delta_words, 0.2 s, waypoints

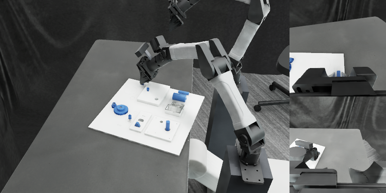R 130 600 1353, -74 67 5, 10 4 99, 74. L -8 801 1175, -70 66 26, 35 0 94, 24. Camera 829, 0 61 80, 100 0 0

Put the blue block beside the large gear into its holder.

R right 0 tipaway 0 L left 1 up 3 away 1 tipaway 0 close 1
